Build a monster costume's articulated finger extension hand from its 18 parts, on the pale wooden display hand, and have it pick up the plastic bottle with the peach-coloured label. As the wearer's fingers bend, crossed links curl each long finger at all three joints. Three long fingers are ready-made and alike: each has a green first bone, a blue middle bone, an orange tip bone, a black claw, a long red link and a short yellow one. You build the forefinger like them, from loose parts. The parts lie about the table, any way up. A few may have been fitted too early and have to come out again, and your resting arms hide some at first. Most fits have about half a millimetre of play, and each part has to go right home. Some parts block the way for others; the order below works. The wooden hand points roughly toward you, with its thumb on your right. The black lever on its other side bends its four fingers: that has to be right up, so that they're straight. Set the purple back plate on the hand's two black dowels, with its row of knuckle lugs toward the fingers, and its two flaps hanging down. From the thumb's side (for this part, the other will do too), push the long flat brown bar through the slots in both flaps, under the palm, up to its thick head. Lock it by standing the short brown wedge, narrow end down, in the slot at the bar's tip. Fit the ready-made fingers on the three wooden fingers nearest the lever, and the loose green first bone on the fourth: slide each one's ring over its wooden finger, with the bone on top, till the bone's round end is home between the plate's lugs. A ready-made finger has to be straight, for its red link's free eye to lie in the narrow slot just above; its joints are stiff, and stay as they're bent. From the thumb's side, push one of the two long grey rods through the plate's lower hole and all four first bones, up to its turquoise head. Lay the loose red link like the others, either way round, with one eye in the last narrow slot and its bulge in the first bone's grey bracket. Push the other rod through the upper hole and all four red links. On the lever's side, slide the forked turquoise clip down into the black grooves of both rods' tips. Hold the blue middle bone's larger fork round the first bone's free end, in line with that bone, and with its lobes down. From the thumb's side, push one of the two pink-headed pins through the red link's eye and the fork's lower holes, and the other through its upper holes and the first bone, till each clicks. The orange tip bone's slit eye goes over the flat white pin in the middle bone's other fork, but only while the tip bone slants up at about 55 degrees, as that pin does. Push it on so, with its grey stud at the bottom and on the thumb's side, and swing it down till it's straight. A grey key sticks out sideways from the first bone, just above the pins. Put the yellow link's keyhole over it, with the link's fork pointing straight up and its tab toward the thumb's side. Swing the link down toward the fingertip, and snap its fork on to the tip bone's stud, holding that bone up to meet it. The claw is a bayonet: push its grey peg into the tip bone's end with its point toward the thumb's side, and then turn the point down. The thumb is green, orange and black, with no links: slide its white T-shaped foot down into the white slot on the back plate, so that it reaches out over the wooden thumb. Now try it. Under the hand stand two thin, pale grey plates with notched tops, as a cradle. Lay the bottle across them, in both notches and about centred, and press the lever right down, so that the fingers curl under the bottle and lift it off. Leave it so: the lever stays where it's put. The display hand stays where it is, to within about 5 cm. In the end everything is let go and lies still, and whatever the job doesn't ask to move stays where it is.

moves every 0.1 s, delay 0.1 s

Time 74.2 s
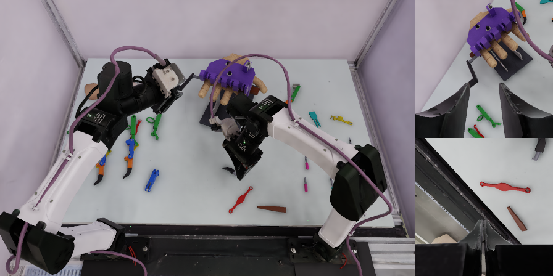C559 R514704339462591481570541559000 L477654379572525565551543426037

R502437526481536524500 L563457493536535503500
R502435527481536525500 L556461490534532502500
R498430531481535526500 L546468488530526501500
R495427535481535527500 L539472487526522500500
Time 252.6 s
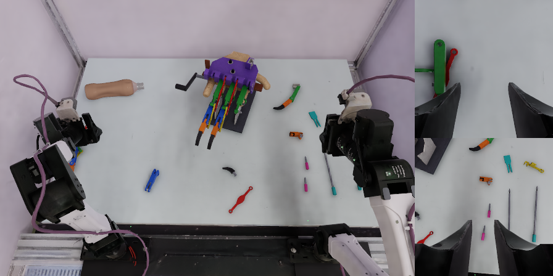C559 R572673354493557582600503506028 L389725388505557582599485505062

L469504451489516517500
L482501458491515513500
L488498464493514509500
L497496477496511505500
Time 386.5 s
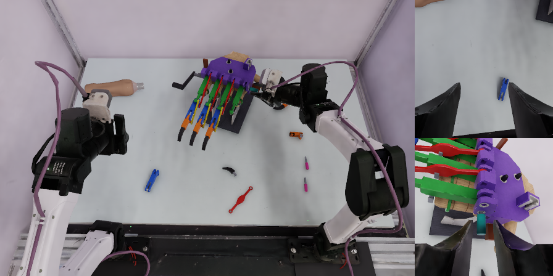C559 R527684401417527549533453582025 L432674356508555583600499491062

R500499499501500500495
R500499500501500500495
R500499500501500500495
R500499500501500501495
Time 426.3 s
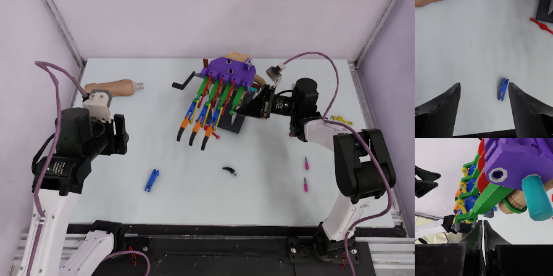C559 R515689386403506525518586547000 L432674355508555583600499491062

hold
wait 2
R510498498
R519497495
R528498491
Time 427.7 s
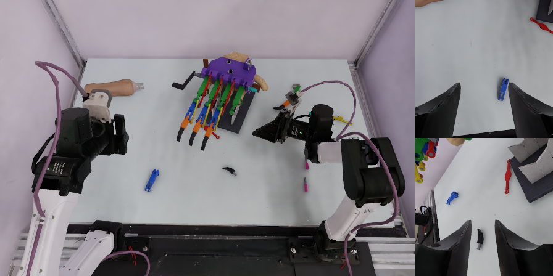C559 R531710380410515541540565564029 L432674355508555583600499491062

R458546520542514473500
R457535518536514477500
R464523517533515482500
R478510515528515487500
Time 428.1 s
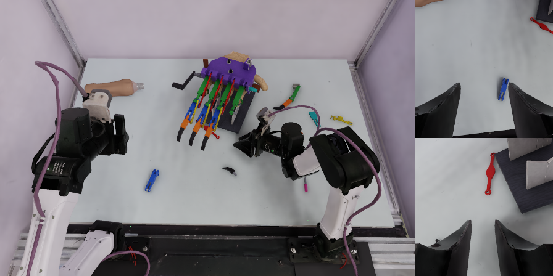C559 R515727380417523551556528578029 L432674355508555583600499491062

R484503512525515490500
R495497510518512494500
R502494509512509498500
R509493509508507500500
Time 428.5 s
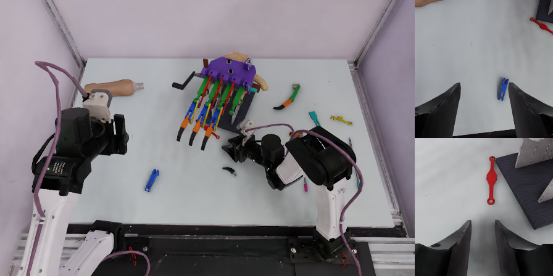C559 R507731381424522561563506577029 L432674355508555583600499491062

R509494507505505501500
R507497504503503501500
R507498502502502502500
R506499501
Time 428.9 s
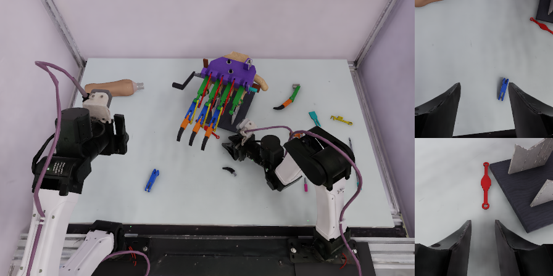C559 R508730383426519565566502575029 L432674355508555583600499491062

R505499501
R502498501
R500498500
hold
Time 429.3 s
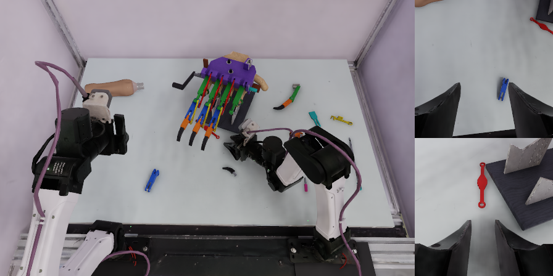C559 R509730383427518566567501574030 L432674355508555583600499491062

hold
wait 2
R492504506
R485507511498501500500
R484507512
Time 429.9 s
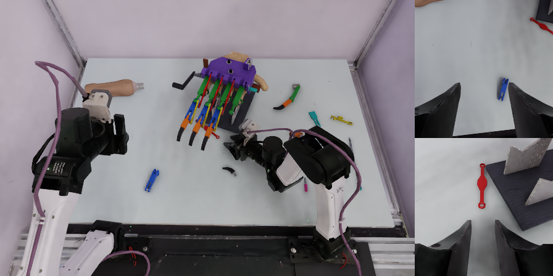C559 R509730384427518566567501574030 L432674355508555583600499491062

R482504516
R481503512
R481504512
R483504509
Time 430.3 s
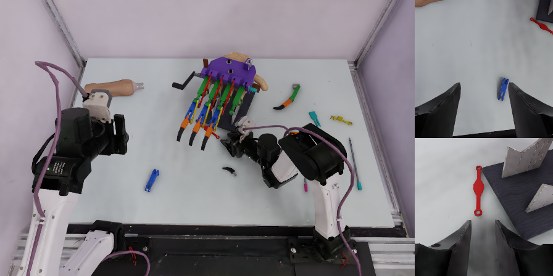C559 R506732388428517567568501573030 L432674355508555583600499491062

R485504508
R486503507
R485502507
R486502506
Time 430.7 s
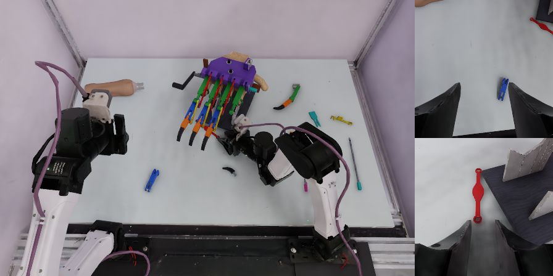C559 R504733390428517567569502573030 L432674355508555583600499491062

R487504505
R488506504
R489506503
R490502502
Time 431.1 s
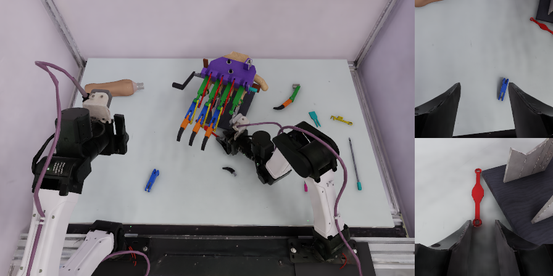C559 R503734391428518567569502573030 L432674355508555583600499491062

R491500501
R491500501
R491501501
R491500501
R492500501
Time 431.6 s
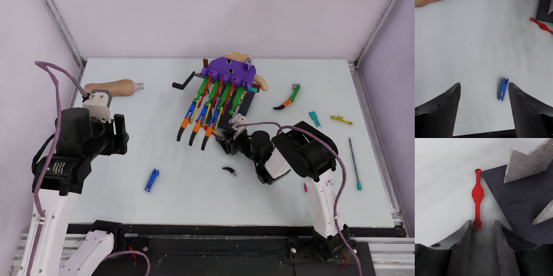C559 R502734392428518567568502573030 L432674355508555583600499491062

R495501500
hold
hold
R500502500
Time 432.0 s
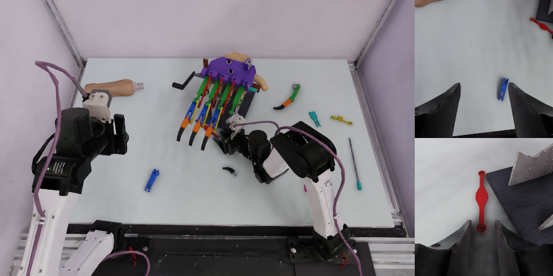C559 R500735392428518567568502573030 L432674355508555583600499491062

R501503500
R500503500
R501503500
R501503499
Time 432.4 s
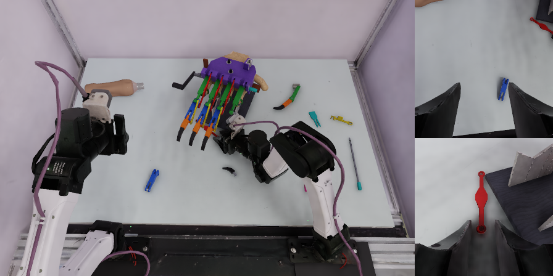C559 R500735392428518567568502573030 L432674355508555583600499491062

R501503499
R501503499
R501503499
R501503499
R501503499
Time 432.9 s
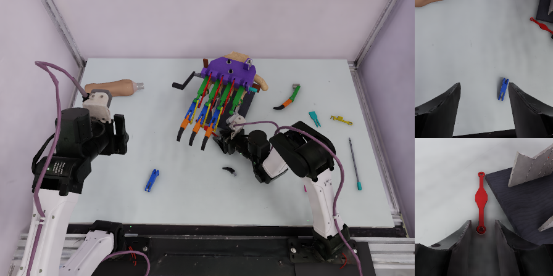C559 R500735392428517567568502573030 L432674355508555583600499491062

R501503499
R501503499
R501503499
R501503499
R501503499
R501503499
R501503499
R501503499
R501503499
R501503499
R501503499
R501503499
R501503499
R501502499
R501502499
R501502499
R501502499
R501502499499500500471
R501502499499500500471
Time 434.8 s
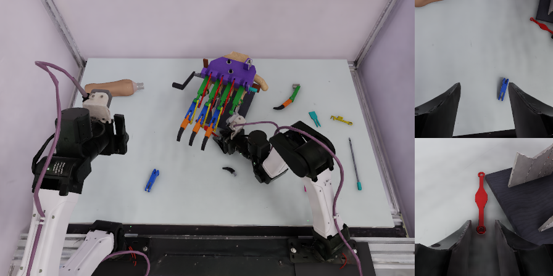C559 R500735392428517567568502573024 L432674355508555583600499491062

R501502499499500500481
R501502499499500500488
R501502499499500500488
R501502499499500500488
R501502499
R501502499
R501502499
R501502499
R500502499
R500502498
R500502499
R501502499
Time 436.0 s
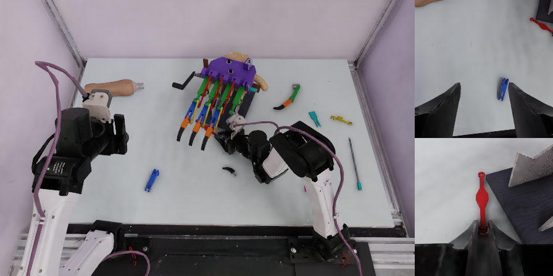C559 R500735392427517567568502573013 L432674355508555583600499491062

R501502500
hold
R500502499
R500502499
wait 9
R503499495
R506497491
R511495487
R514493485
